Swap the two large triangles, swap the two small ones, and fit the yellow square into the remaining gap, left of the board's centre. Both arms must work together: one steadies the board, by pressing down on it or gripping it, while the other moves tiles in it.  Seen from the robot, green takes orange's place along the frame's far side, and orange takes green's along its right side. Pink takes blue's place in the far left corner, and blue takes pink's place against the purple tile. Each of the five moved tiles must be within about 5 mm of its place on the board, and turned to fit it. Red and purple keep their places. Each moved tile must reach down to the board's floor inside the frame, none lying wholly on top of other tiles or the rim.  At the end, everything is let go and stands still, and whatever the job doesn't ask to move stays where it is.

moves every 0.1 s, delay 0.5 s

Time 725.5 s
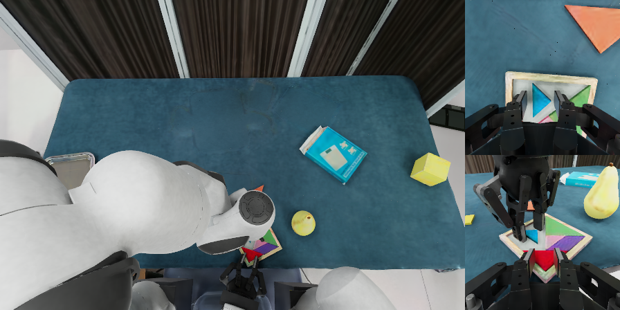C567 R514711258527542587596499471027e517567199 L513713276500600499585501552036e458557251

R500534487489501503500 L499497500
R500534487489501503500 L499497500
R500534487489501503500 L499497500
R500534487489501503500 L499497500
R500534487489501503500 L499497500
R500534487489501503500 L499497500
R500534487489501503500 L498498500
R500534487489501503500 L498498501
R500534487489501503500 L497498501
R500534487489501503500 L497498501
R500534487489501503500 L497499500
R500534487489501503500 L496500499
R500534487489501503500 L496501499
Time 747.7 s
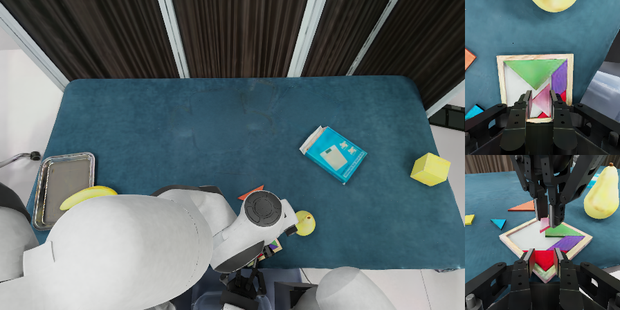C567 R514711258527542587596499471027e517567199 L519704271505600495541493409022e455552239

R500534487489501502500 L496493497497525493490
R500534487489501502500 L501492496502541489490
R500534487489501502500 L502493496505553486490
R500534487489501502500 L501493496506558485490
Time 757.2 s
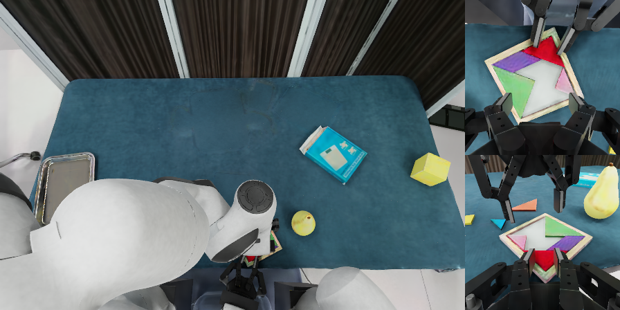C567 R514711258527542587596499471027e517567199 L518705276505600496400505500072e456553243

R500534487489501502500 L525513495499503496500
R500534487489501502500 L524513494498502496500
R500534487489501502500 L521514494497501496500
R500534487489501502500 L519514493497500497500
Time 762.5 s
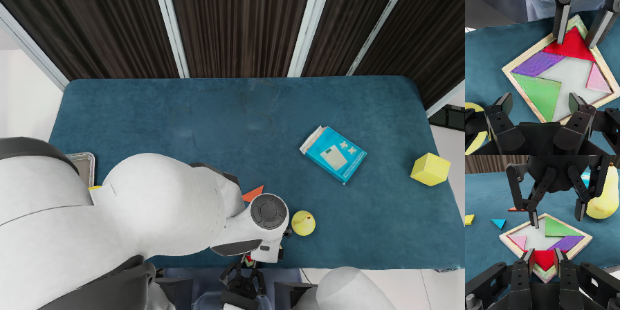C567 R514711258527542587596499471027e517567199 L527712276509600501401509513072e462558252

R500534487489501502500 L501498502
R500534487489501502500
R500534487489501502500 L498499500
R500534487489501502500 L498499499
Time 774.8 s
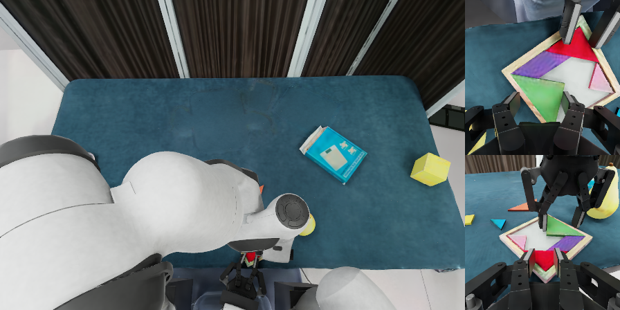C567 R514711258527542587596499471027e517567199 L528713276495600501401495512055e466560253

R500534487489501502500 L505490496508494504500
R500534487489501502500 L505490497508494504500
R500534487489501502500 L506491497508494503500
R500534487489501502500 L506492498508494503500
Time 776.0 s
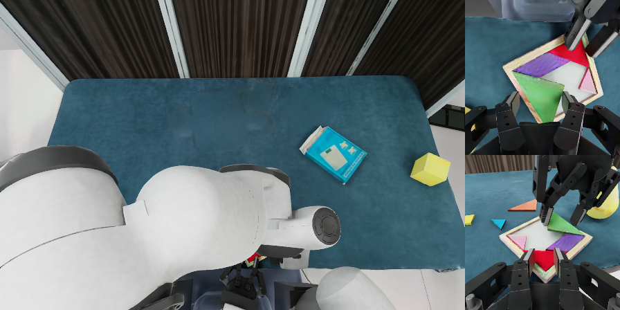C567 R514711258527542587596499471027e517567199 L527710275476597509403476497055e469560249

R500534487489501502500 L507498505505499498500
R500534487489501502500 L507498505505499498500
R500534487489501502500 L507498505505499498500
R500534487489501502500 L507498505505499498500
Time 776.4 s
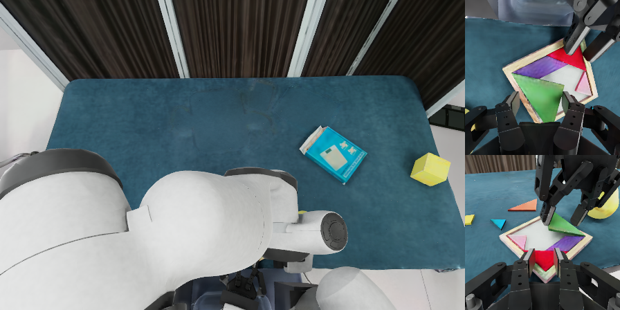C567 R514711258527542587596499471027e517567199 L527709274473596510404474494055e470560249

R500534487489501502500 L507498505505499498500
R500534487489501502500 L508499506505499498500
R500534487489501502500 L508500507505499498500
R500534487489501502500 L509500508505499498500
R500534487489501502500 L509500509504499498500
R500534487489501502500 L510500510504499498500
R500534487489501502500 L510500510504499498500
R500534487489501502500 L510500509505499498500
R500534487489501502500 L510499508505499498500
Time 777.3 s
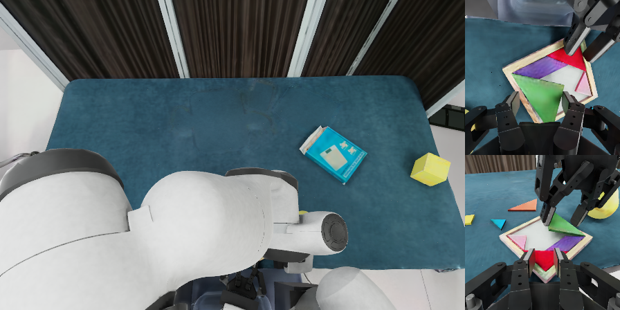C567 R514711258527542587596499471027e517567199 L527709274473596510404473494055e470560249

R500534487489501502500 L510499507505499498500
R500534487489501502500 L509498507505499498500
R500534487489501502500 L509498506505499497500
R500534487489501502500 L509498506505499497500
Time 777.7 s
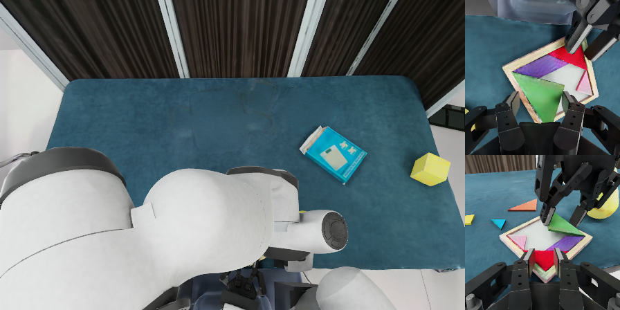C567 R514711258527542587596499471027e517567199 L527710275472596510404473493055e470560249

R500534487489501502500 L509498506505499497500
R500534487489501502500 L509498506504499497500
R500534487489501502500 L509498506505497497500
R500534487489501502500 L509497507506495497500
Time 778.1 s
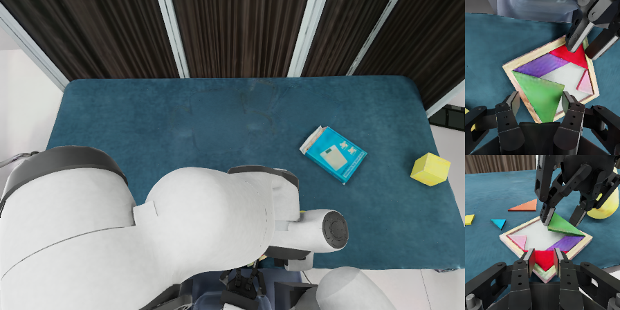C567 R514711258527542587596499471027e517567199 L527710275472596510404473493055e471561250

R500534487489501502500 L508497507506493496500
R500534487489501502500 L508497507506492496500
R500534487489501502500 L508497506506492496500
R500534487489501502500 L508496506506493496500
R500534487489501502500 L508496506506495497500
R500534487489501502500 L509496505505496497500
R500534487489501502500 L509496505505498497500
R500534487489501502500 L509496505505498497500
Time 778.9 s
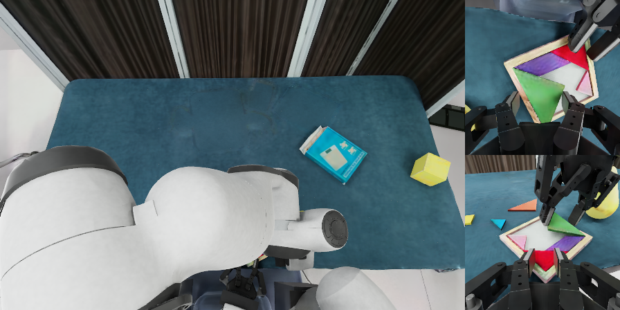C567 R514711258527542587596499471027e517567199 L527710276472595510405473487055e471561250

R500534487489501502500 L509496505505498497500
R500534487489501502500 L509496505505498497500
R500534487489501502500 L509496505505498497500
R500534487489501502500 L509496505505499497500
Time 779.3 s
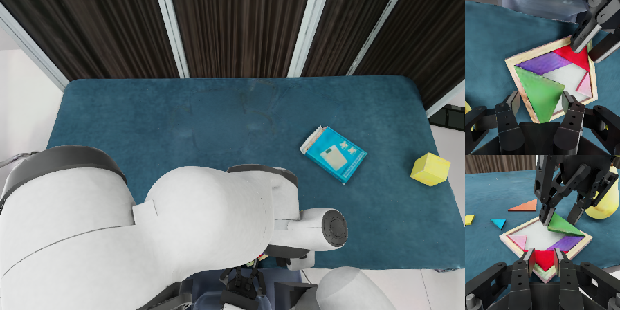C567 R514711258527542587596499471027e517567199 L527710276472595510405474484055e471561250

R500534487489501502500 L508496504505499497500
R500534487489501502500 L508496503505499497500
R500534487489501502500 L507496503505499497495
R500534487489501502500 L506495502505499497495
R500534487489501502500 L506495502505499497493
R500534487489501502500 L507495501505499496500
R500534487489501502500 L507495501505499496500
R500534487489501502500 L508495501504499496500
R500534487489501502500 L508495501504499496500
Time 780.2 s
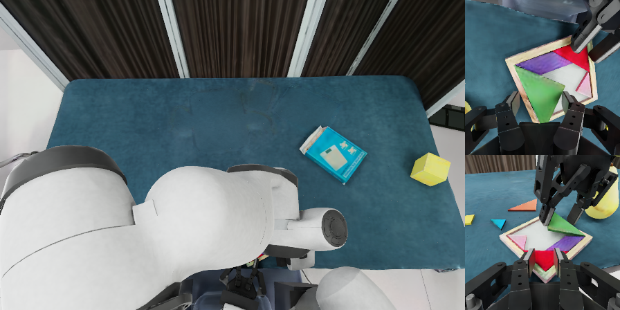C567 R514711258527542587596499471027e517567199 L526710276471595510405473483050e471561250

R500534487489501502500 L508495501504499496500
R500534487489501502500 L508495501504499496500
R500534487489501502500 L508495501504499496500
R500534487489501502500 L508495501504499496500
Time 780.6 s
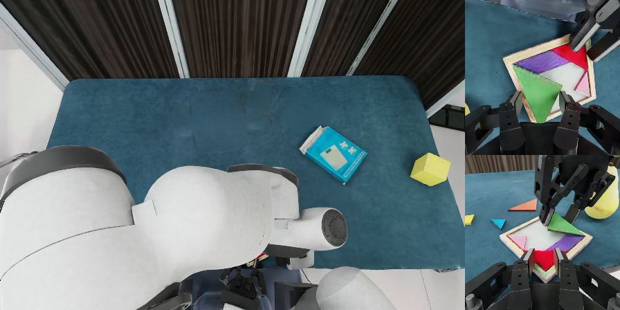C567 R514711258527542587596499471027e517567199 L526710276471595510405473483048e471561250

R500534487489501502500 L508495501504499496500
R500534487489501502500 L507495500504499496500
R500534487489501502500 L506495500504499496500
R500534487489501502500 L506495500504499496494
R500534487489501502500 L506494499504499496494
R500534487489501502500 L506494499504499496486
R500534487489501502500 L507495499504499496490
R500534487489501502500 L507495499504499496460
R500534487489501502500 L507495499504499496460
R500534487489501502500 L507495499504499496460
R500534487489501503500 L507495499504499496490
R500534487489501502500 L507495499504499496490
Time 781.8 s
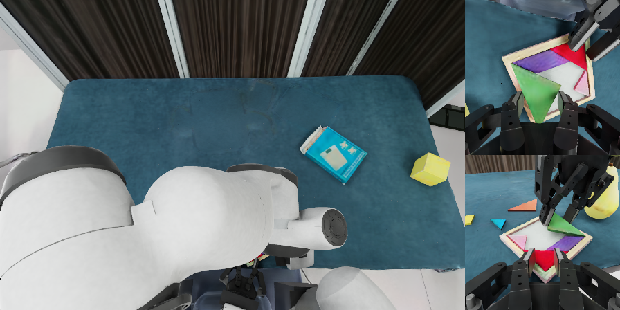C567 R514711258527542587596499471027e517567199 L526710276471595510405473483044e470560250

R500534487489501502500 L507495499504499496490
R500534487489501502500 L507495499504499496490
R500534487489501502500 L507495499504499496490
R500534487489501503500 L507495499504499496490
R500534487489501502500 L507495499504499496490
R500534487489501502500 L507495499504499496490
R500534487489501503500 L507495499504499496490
R500534487489501503500 L507495499504499496490
R500534487489501503500 L507495499504499496490
R500534487489501502500 L507495499504499496490
R500534487489501502500 L507495499504499496490
R500534487489501502500 L507495499504499496490
R500534487489501503500 L507495499504499496490
R500534487489501503500 L507495499504499496490
R500534487489501503500 L503496500502500498490
R500534487489501502500 L498496501500500500490
R500534487489501503500 L497496503
R500534487489501502500 L496495504
R500534487489501502500 L495492504
R500534487489501503500 L495490505
R500534487489501503500 L495486505
R500534487489501502500 L495482504
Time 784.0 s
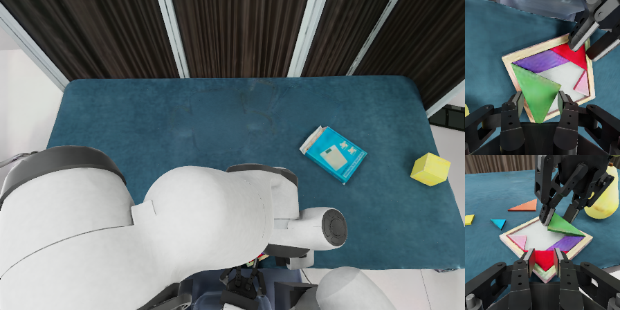C567 R514711258527542587596499471027e517567199 L526710276471595510405473483044e470560250

R500534487489501503500 L494481504501499498490
R500534487489501503500 L492481504501498496490
R500534487489501503500 L488481505500495491490
R500534487489501503500 L483482505499492486490
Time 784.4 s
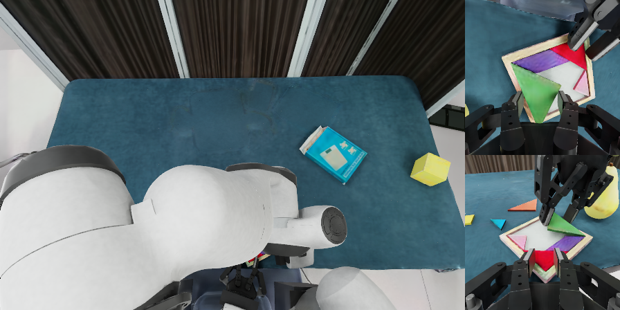C567 R514711258527542587596499471027e517567199 L526710276471595508405473484044e470560250

R500534487489501502500 L475484507499489482490
R500534487489501503500 L466486508499488480490
R500534487489501503500 L462487508500487480490
R500534487489501503500 L462487506501488481490
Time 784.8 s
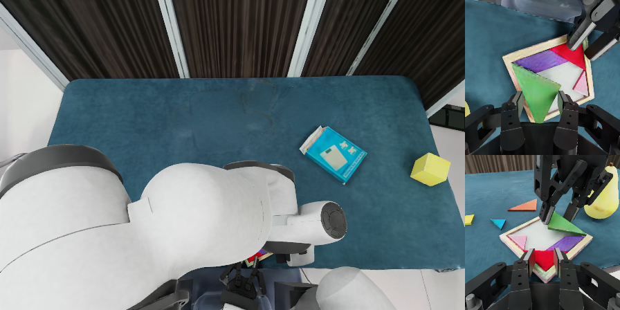C567 R514711258527542587596499471027e517567199 L527709276473596505405474482044e469560250

R500534487489501503500 L466488505503491486490
R500534487489501503500 L470488503505493491490
R500534487489501503500 L477488503505477496490
R500534487489501503500 L482489502503461499490
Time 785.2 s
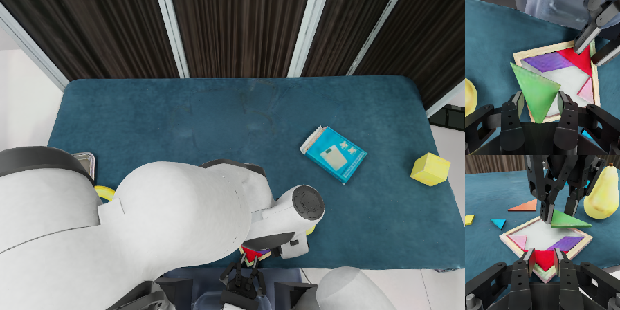C567 R514711258527542587596499471027e517567199 L526708277493600495404492472043e464557248

R500534487489501503500 L484489503502447501490
R500534487489501503500 L485490503501441502490
R500534487489501503500 L485490503500438503490
R500534487489501503500 L485490502500437503490
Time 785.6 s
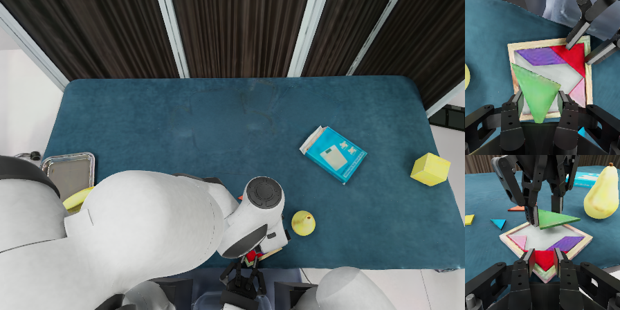C567 R514711258527542587596499471027e517567199 L521707277506600494408503461043e460555245

R500534487489501503500 L485490502500436503490
R500534487489501503500 L485490503500436503490
R500534487489501503500 L485495503502455502490
R500534487489501503500 L484499503503474501490
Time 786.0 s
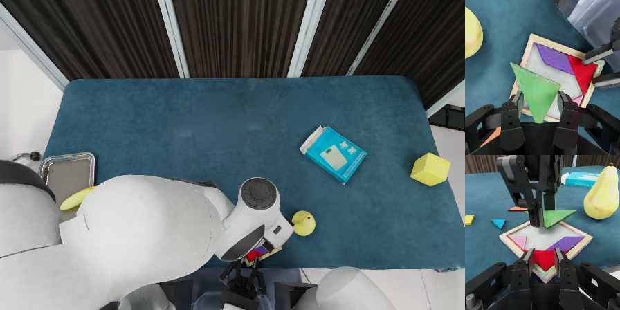C567 R514711258527542587596499471027e517567199 L520707278507600494443499418043e459555244

R500534487489501503500 L484501503504488501490
R500534487489501503500 L485501503504494501490
R500534487489501503500 L486504503504496501490
R500534487489501503500 L488506502504498500490
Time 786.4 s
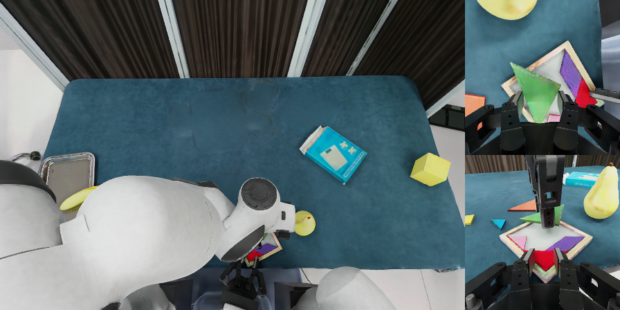C567 R514711258527542587596499471027e517567199 L521707277507600494500494400043e459555244

R500534487489501503500 L489509502504498500490
R500534487489501503500 L489510501503498500490
R500534487489501503500 L489508501503498501490
R500534487489501503500 L490504501503499501490
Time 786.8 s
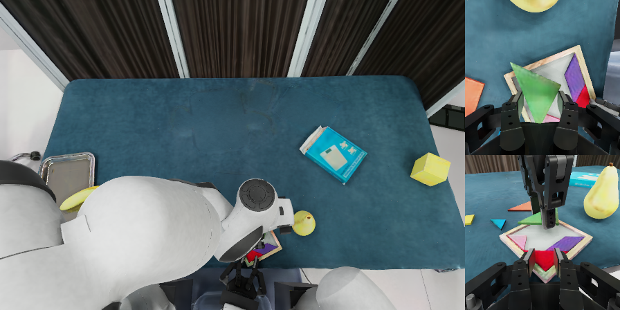C567 R514711258527542587596499471027e517567199 L519708278507600495509494401043e460555245

R500534487489501503500 L491501501503499500490
R500534487489501503500 L492498502503499500490
R500534487489501503500 L492498502503499500490
R500534487489501503500 L492498502503499500490
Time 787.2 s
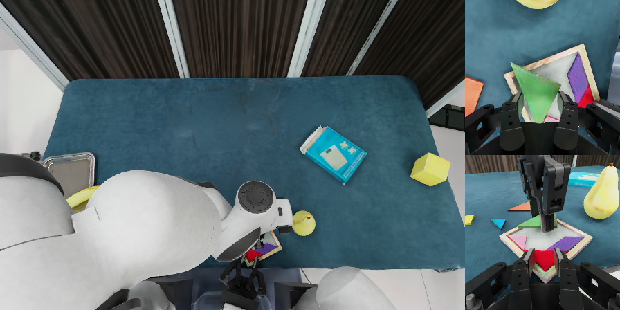C567 R514711258527542587596499471027e517567199 L519710278507600495510495401043e461556246

R500534487489501503500 L492498502503499500490
R500534487489501503500 L492498500
R500534487489501503500 L494497500
R500534487489501503500 L496496500
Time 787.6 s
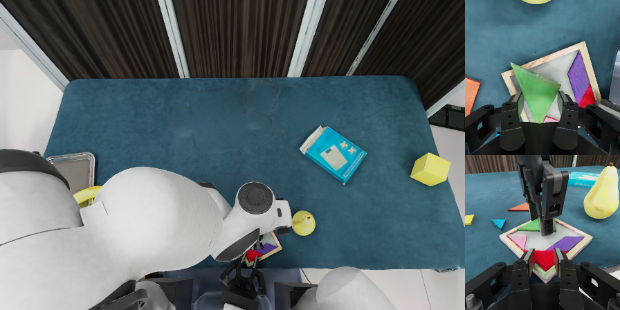C567 R514711258527542587596499471027e517567199 L519711278507600496510495401043e461556248

R500534487489501503500 L498495501
R500534487489501503500 L498495501
R500534487489501503500 L499496501
R500534487489501503500 L499497500
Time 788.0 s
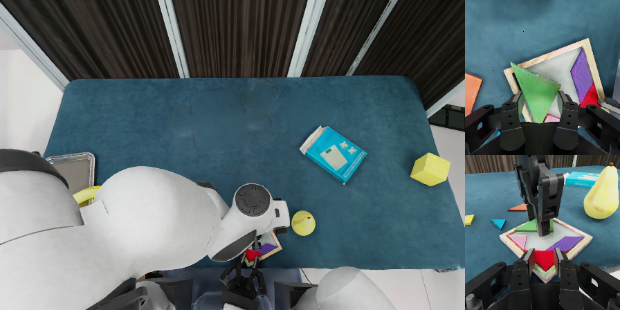C567 R514711258527542587596499471027e517567199 L517712278507600497511497401043e461556247

R500534487489501503500
R500534487489501503500
R500534487489501503500
R500534487489501503500
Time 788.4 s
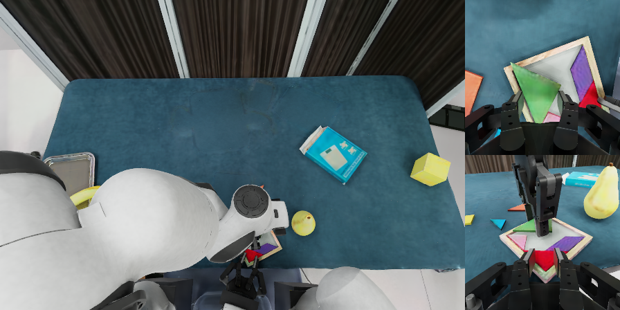C567 R514711258527542587596499471027e517567199 L517711278507600498511497401043e461556247

R500534487489501503500
R500534487489501503500 L500503500
R500534487489501503500 L500504500500499501490
R500534487489501503500 L500505500
